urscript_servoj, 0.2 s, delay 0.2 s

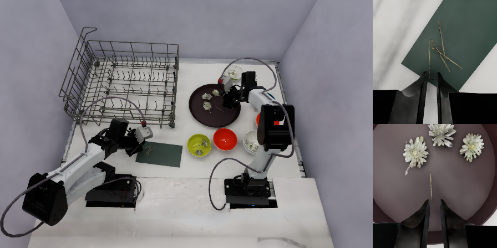R joints 3 105 69 -23 -32 -45, 408 -216 70, 39 54 -74, 83 -56 3, 16. L joints -22 49 19 -26 23 30, 159 182 40, 32 -57 -76, -86 -50 1, 13. Camera -199 -21 976, 47 0 -88, 4 -100 2
servoj([0.0444, 1.8392, 1.1961, -0.4094, -0.5515, -0.7906]) # right
rq_move(209) # right
servoj([-0.3804, 0.8479, 0.3267, -0.4600, 0.4090, 0.5279]) # left
rq_move(219) # left

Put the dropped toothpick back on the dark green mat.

servoj([0.0539, 1.8910, 1.1660, -0.3590, -0.5611, -0.7882]) # right
rq_move(211) # right
rq_move(218) # left
